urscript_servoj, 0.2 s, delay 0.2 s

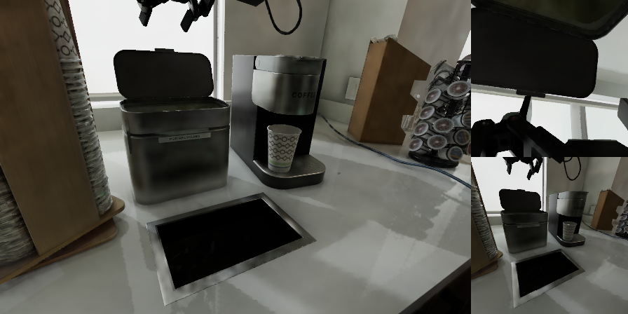R joints -1 23 29 -85 -32 149 29, 772 312 371, 69 17 -70, -23 97 1, 88. Camera 265 493 323, 74 -54 -40, -57 -82 4
servoj([-0.0135, 0.3944, 0.5006, -1.4785, -0.5618, 2.5992, 0.4983])
rq_move(0)

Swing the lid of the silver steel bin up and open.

halt
